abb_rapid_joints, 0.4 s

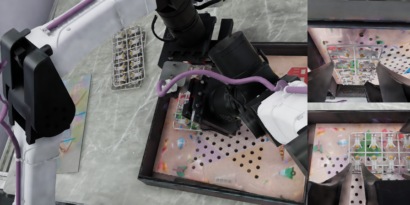R joints 42 106 54 9 -38 -30, 262 49 56, 2 85 -53, 100 -2 1, 16. L joints -31 136 118 -73 0 -28, 359 72 49, -1 0 -100, -5 -100 0, 76. Camera 2 -200 718, 36 44 -82, 21 -90 -39
T_ROB_R: MoveAbsJ [41.7,105.5,54.1,9.0,-38.1,-30.0], vmax, fine, tool0;
T_ROB_R: g_MoveTo 16.1;
T_ROB_L: MoveAbsJ [-30.9,135.6,118.3,-73.5,-0.1,-28.0], vmax, fine, tool0;
T_ROB_L: g_MoveTo 76.2;

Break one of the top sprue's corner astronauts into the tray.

T_ROB_R: MoveAbsJ [41.7,103.7,54.6,7.1,-38.0,-30.0], vmax, fine, tool0;
T_ROB_R: g_MoveTo 0.0;
T_ROB_L: MoveAbsJ [-30.9,135.6,118.3,-73.6,0.1,-28.0], vmax, fine, tool0;
T_ROB_L: g_MoveTo 35.6;
